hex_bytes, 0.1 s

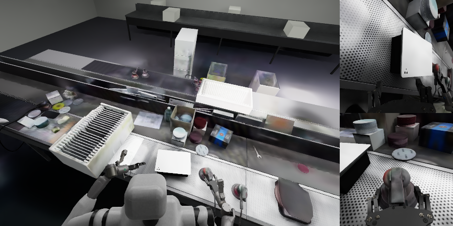R 357 1213 466, -18 24 95, 98 1 19, 72. L -191 1112 508, 61 64 47, 70 -71 6, 72. Camera 1286, 2 72 70, 100 -3 0

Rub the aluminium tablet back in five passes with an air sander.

88C80479F7FC79E80000E800800800800800800000
